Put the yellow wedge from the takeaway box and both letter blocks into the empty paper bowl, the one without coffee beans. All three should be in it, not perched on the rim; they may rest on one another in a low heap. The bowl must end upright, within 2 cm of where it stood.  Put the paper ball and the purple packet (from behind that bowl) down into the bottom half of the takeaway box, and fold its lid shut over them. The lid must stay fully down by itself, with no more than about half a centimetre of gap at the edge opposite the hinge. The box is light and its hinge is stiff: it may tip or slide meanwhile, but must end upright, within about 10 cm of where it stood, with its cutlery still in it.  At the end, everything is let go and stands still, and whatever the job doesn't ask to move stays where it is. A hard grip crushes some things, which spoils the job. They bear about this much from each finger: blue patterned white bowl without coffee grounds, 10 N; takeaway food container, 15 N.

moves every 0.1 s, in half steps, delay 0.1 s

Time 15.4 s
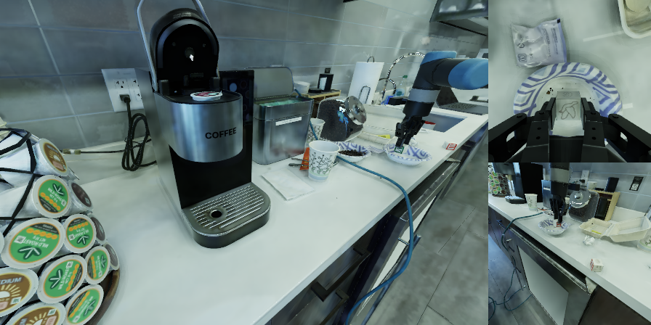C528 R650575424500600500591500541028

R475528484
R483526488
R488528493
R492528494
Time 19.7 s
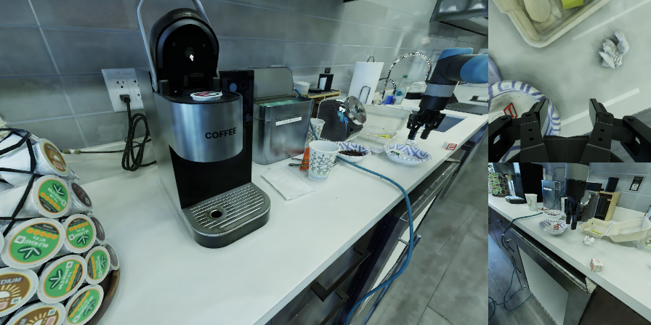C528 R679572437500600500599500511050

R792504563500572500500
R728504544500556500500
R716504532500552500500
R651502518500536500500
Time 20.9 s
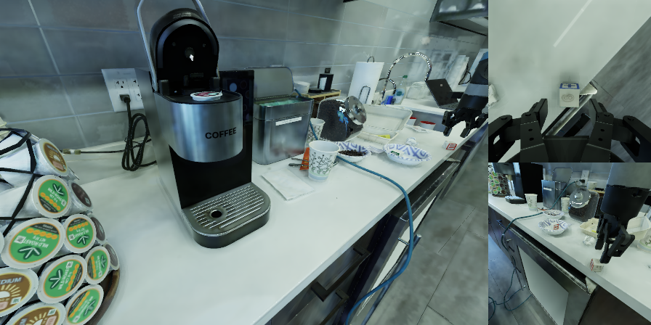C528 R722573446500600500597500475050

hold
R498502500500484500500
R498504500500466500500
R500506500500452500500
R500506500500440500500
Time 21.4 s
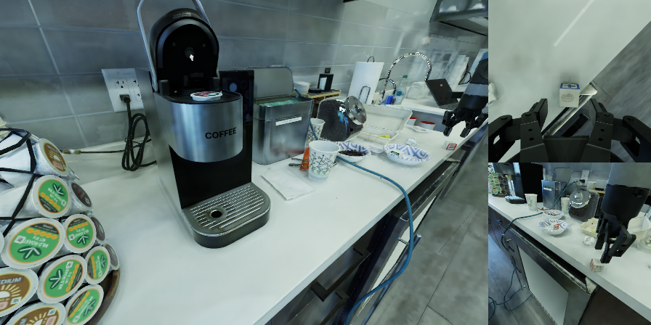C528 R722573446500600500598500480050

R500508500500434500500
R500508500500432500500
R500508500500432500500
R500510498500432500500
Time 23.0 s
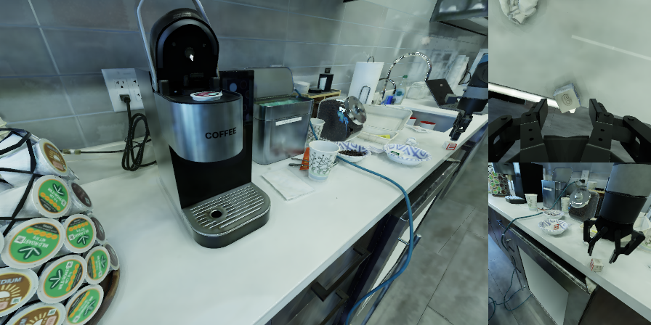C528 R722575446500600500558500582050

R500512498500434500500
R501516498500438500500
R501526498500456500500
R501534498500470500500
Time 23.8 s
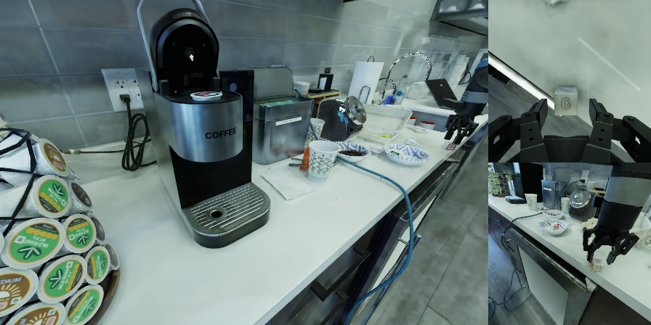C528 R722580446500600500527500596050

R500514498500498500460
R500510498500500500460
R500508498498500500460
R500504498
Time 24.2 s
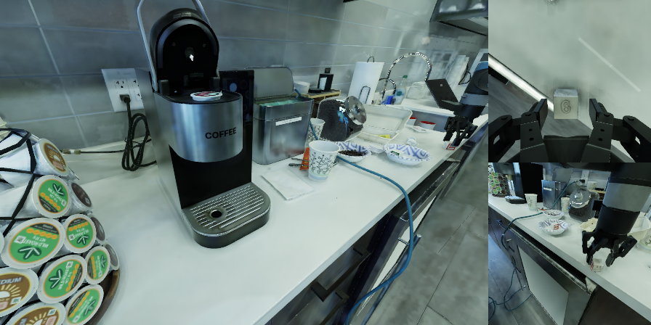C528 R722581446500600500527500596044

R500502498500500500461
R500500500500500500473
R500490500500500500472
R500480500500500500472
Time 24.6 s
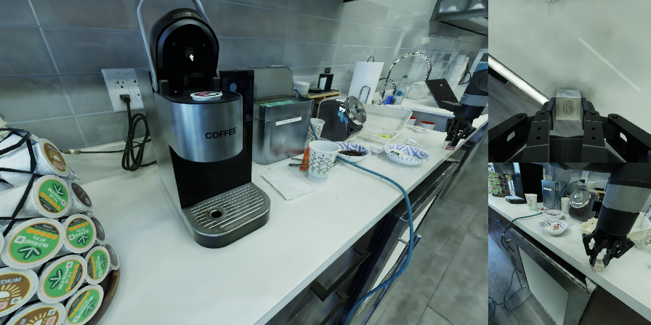C528 R722582446500600500527500596027

R500470498
R500460500
R500450500
R500444502
R500440502
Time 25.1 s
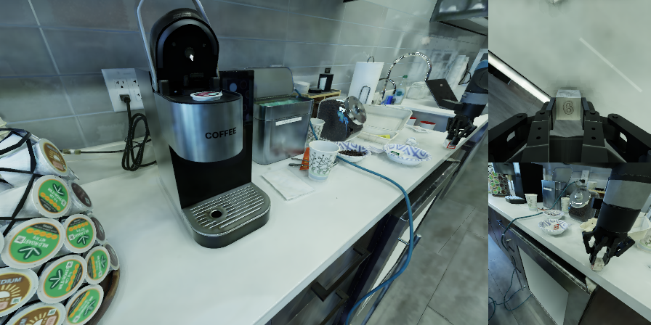C528 R722580446500600499527501596027

R500438502
R501438504
R501438504
R501448504
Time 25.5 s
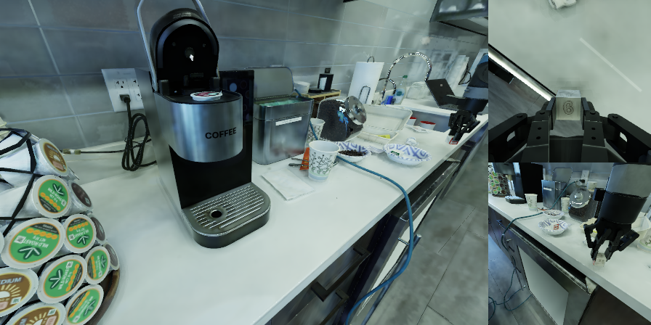C528 R722574446500600499527501596027

R501458504
R500468502
R500474502
R500480502
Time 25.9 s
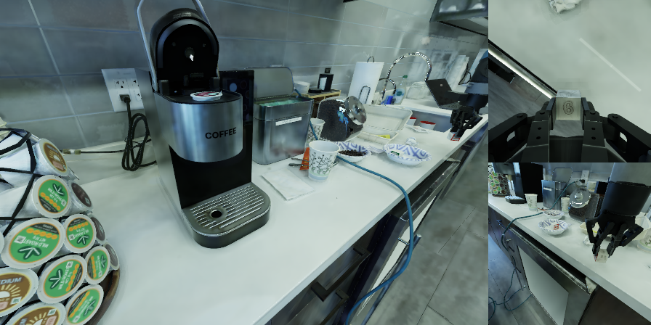C528 R722571446500600499527501596027

R500486502
R500494502
hold
hold
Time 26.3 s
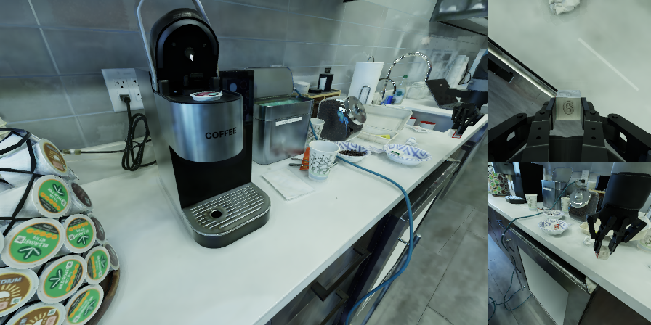C528 R722568446500600500527500596027

R500506500
R500506500
R500506500
R500506498
R500506498
R500506498
R500504498
R500504498
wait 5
R496500499
R481500497500506500490
R457498494500514500490
R429496489500522500490
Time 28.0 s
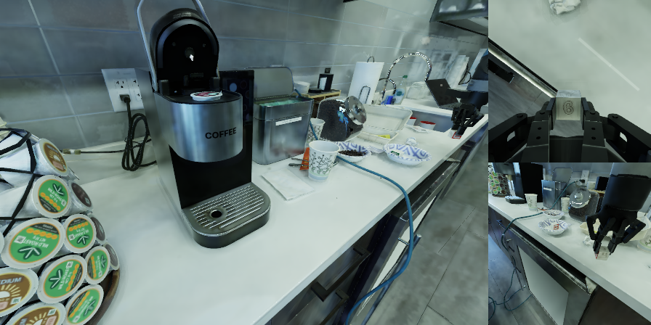C528 R721569446500600500528500596027

R399490482500532500490
R371486472500540500490
R349484464500546500490
R330484454502552500490
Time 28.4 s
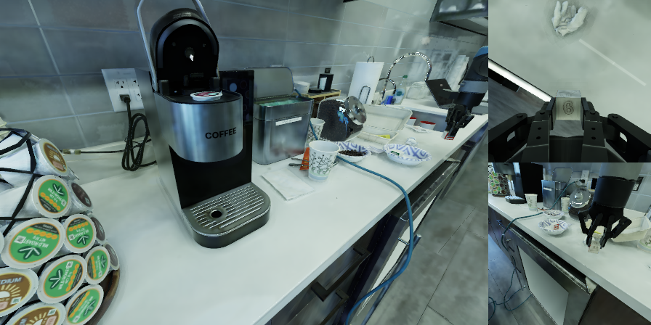C528 R709570443500600499541501591027

R317486443502558500490
R310486432502562500490
R309488422502564500490
R311490413502564500490
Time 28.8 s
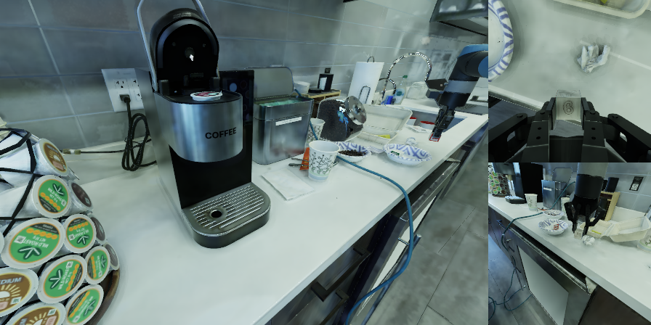C528 R688569436500600499562501578027

R318492407502562500490
R330494405502560500490
R345494407502556500490
R364496410502550500490
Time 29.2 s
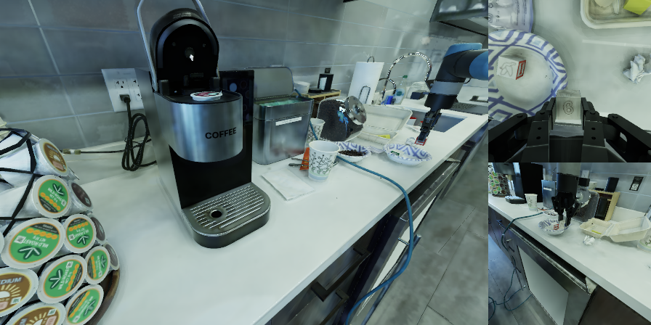C528 R669569427500600499578501562027

R383496420502544500490
R407496433502536500490
R432494449502526500490
R455494468502516500490
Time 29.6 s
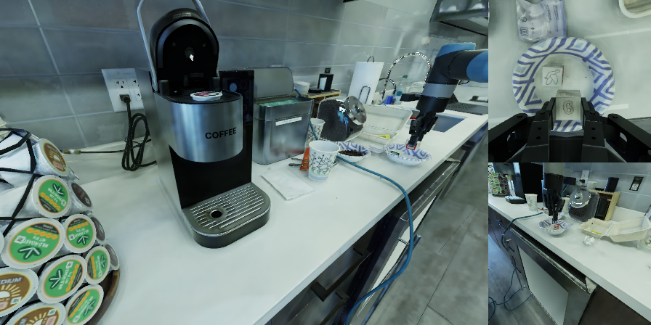C528 R655570417500600499589500546027

R473492482502508500490
R485492491
R491492496
R493492498
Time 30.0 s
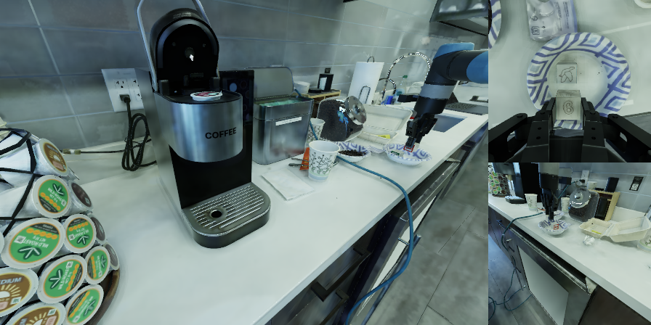C528 R651570414500600499591500541027

R496492499
R496492499
R498494500
R498496500
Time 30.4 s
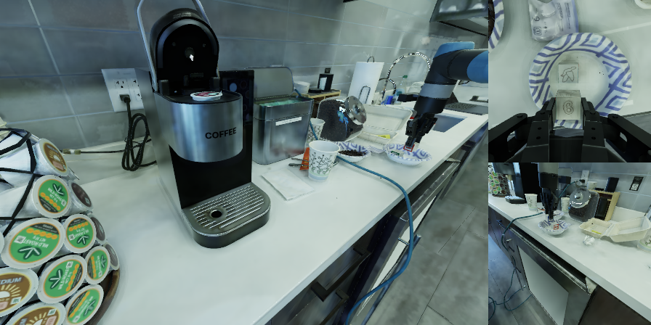C528 R651569414500600500591500541027

hold
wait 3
R501512498
R503522495
R503532495
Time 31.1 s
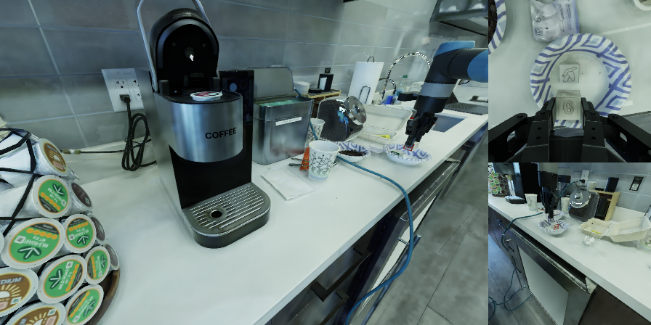C528 R650569414500600500591500541027

R502540493
R503544495
R503548497
R503548497
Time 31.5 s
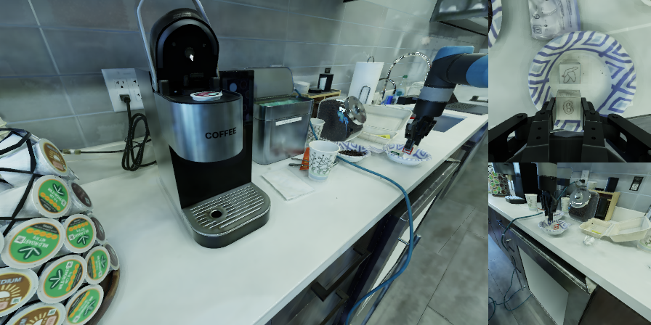C528 R650572413500600501591499541027

R501548498
R502538500
R502534500
R504530499
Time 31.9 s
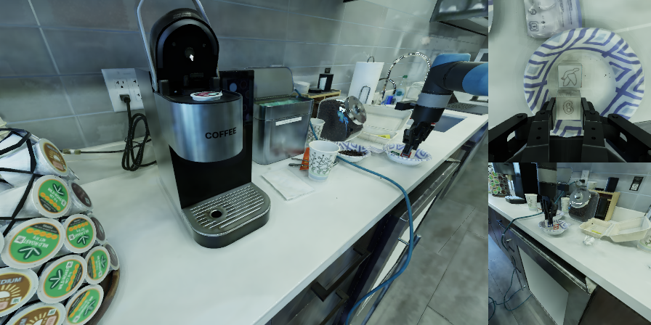C528 R650577413500600501591499541027

R504524499
R503520497
R503516497
R503512497
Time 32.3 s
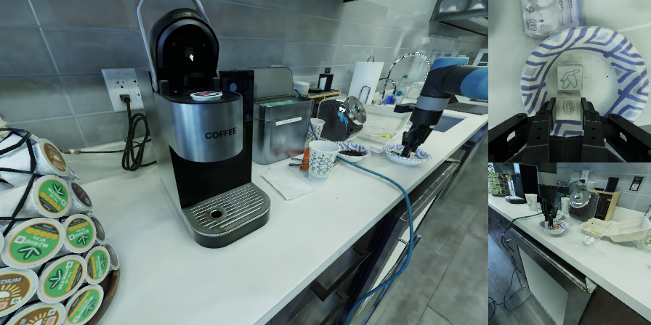C528 R650579413500600501591499541027

R502510500498502500514
R502510500498502500514
R502510500498500500514
R502506500498500500514
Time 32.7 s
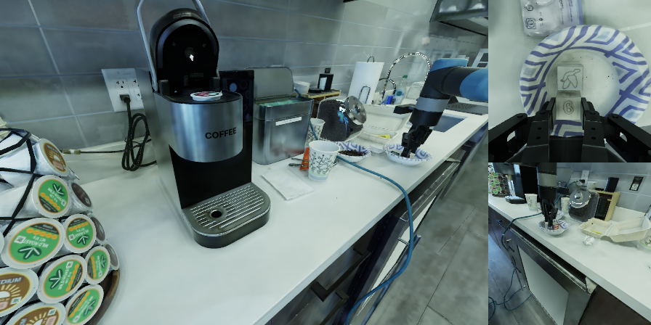C528 R650580413500600500591500541028

R502494500500500500513
R502480500
R500468500
R500458502
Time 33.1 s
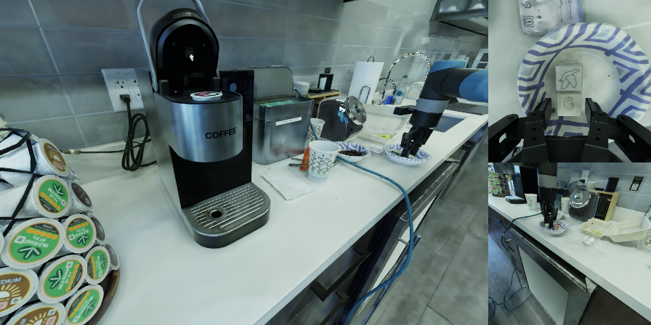C528 R651580413500600499591500541041

R500450502
R499446502
R499456502
R499464504
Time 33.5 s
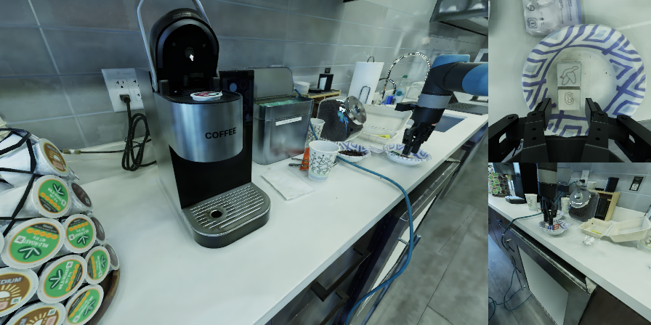C528 R651576412500600499591500541041

R499474504
R499480504
R499484502
R499486502
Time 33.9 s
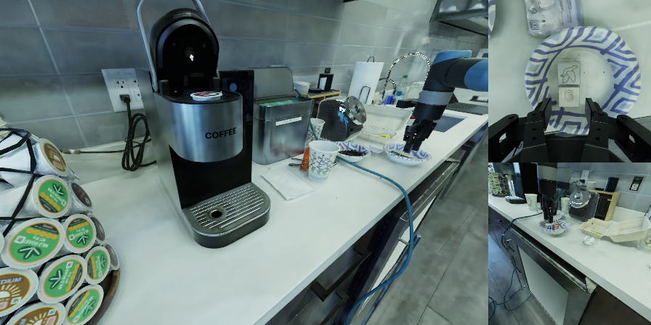C528 R651574413500600499591500541041

R499486502
R499490502
R500494500
hold
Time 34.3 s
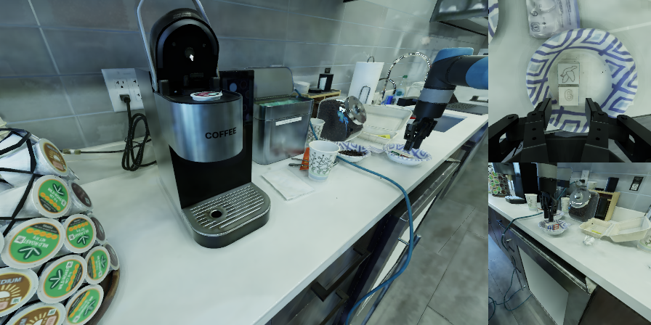C528 R651572413500600500591500541041

hold
hold
R500504500
R500504500
R500504500
R500504500
R500504500
R500504500
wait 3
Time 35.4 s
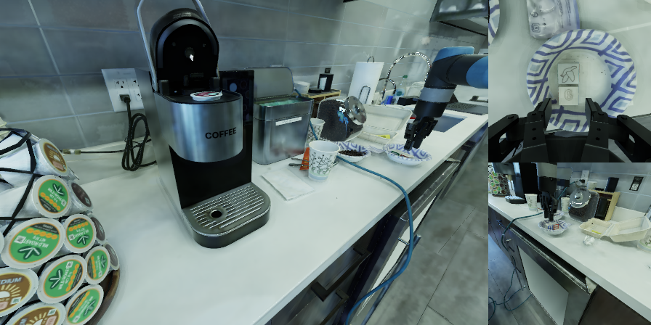C528 R651572413500600500591500541041

hold
R502498508
R505494530
R511490561
R521484600
R530482637
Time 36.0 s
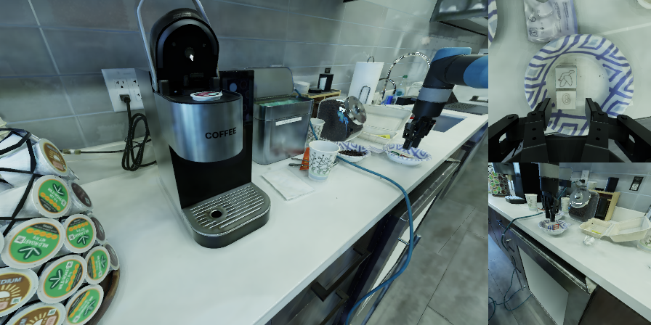C528 R651572416500600500591500541041

R539480665
R549482686500502500500
R555486696
R559494695
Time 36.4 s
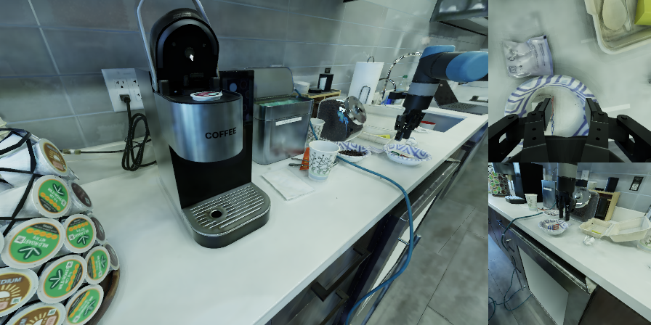C528 R656570437500600500591500541041

R562500689500504500500
R562506672
R559512652
R554514627
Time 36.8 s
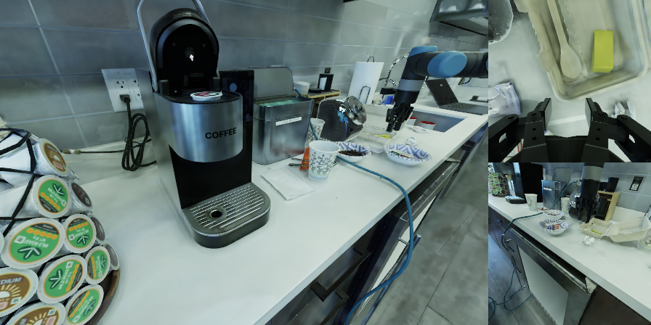C528 R663570460500600500592500540041

R546514600
R534512572
R523508544
R515504525
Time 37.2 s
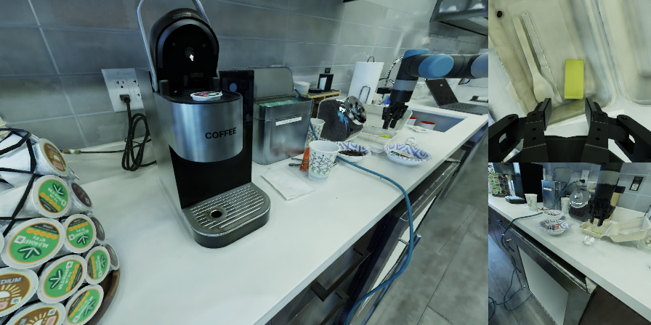C528 R667572471500600500592500540041

R509502512
R508500506
R505498503
R504498501
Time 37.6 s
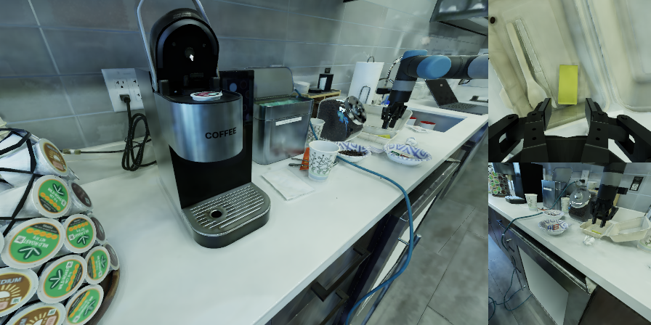C528 R668572473500600500592500540041

hold
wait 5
R496510501500502500500
R494518501500504500500
R492528502
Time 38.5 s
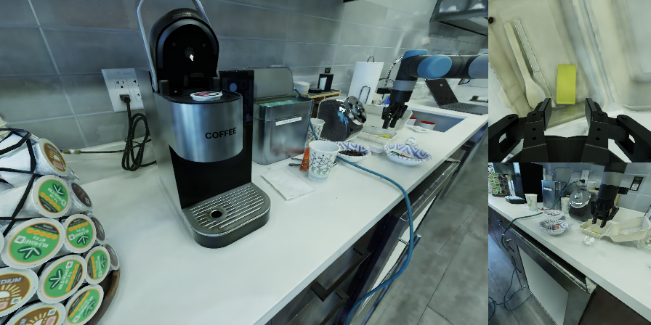C528 R669572473500600500592500539041

R490536500
R490542500
R492544500
R492544500
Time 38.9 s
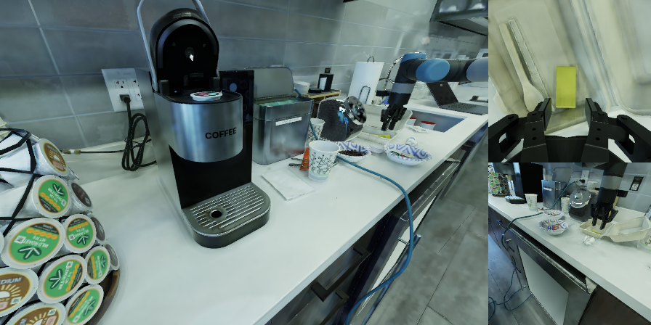C528 R668576473500600500593500538041

R491542498
R493538498
R493534498
R493526498
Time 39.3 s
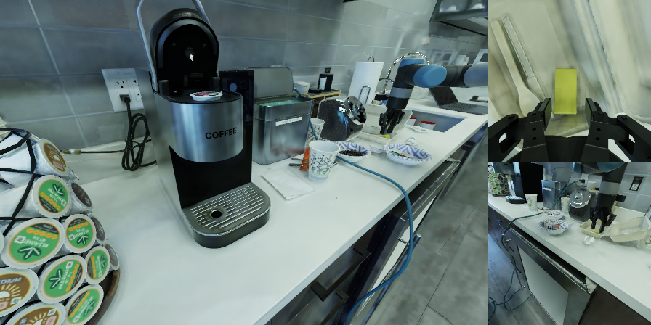C528 R668580473500600500593500537041

R493520498
R493514498
R494510500
R494508500500500500460
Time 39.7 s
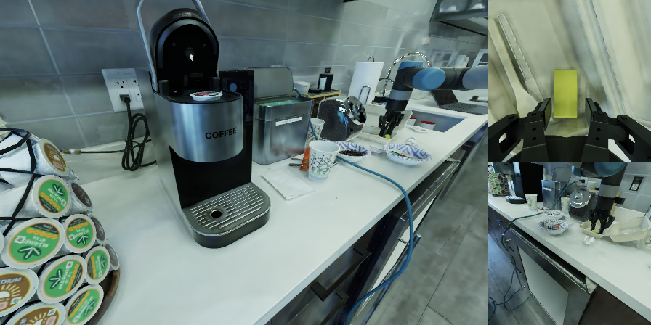C528 R668582473500600500593500537041

R494508500500500500460
R494506500500500500460
R494506500
R496492499500500500470
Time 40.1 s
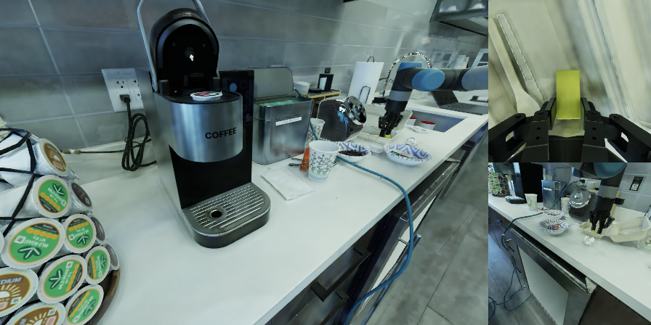C528 R668583473500600500593500537028

R498482499498500500473
R498472499498500500473
R500462498498500500473
R500456500
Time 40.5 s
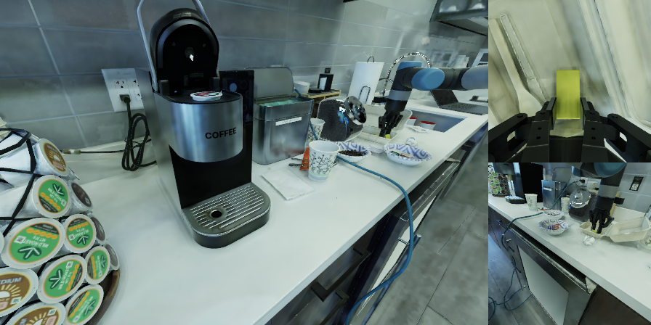C528 R667581473500600499593500537027

R500452500
R500448502
R500444502
R500440502
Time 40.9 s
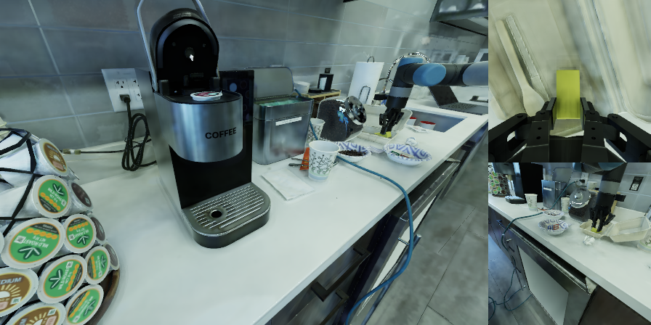C528 R667578473500600498593500537027

R500438502
R500448502
R500458502
R500466502
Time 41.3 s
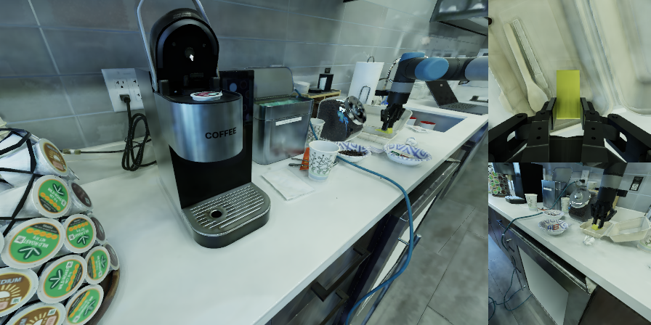C528 R667574473500600498593501537027

R500472502
R500478502
R500484502
R502492501
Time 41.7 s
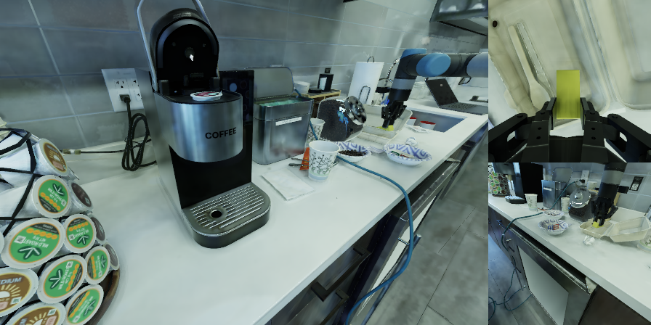C528 R667570473500600499593500537027

hold
hold
R502506500
R502506500
